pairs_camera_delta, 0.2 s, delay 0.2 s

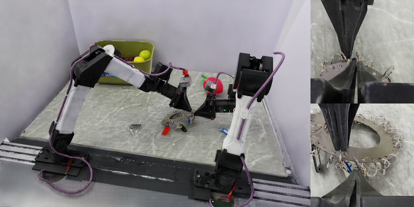R 184 41 963, -92 2 38, 30 -58 75, 0. L 150 21 943, 89 45 1, -29 59 -75, 2. Camera 705, 0 -78 -62

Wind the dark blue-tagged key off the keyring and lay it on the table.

R: position x=+1 y=-2 z=+2 rotation rx=+0.7 ry=+0.4 rz=-0.1 | L: position x=+0 y=+0 z=+0 rotation rx=+0.1 ry=-0.1 rz=-0.1 grip=-2
